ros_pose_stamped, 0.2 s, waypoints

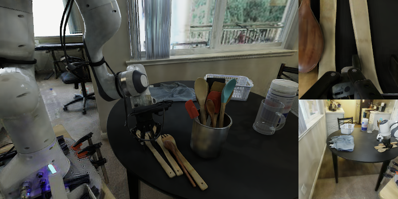R 352 -161 15, -17 -44 -88, -94 34 1, 39. Camera 12 -564 514, 58 67 -46, 75 -66 -2
pose: {position: {x: 0.3516, y: -0.1607, z: 0.0155}, orientation: {x: 0.558, y: -0.793, z: 0.135, w: 0.202}}
gripper: {position: 0.0388}

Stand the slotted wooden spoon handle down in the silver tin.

pose: {position: {x: 0.3518, y: -0.1620, z: 0.0154}, orientation: {x: 0.559, y: -0.794, z: 0.138, w: 0.197}}
gripper: {position: 0.0004}
